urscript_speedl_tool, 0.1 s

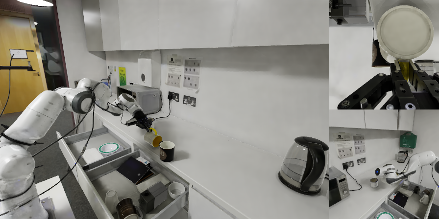R -91 477 1003, 58 50 -64, 74 1 68, 16. Camera 580, 1 31 95, 100 -2 0

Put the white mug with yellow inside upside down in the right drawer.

speedl(in_tool([0.000, 0.000, 0.000, 0.00, 0.00, 0.00]), a=5)
rq_move(255)
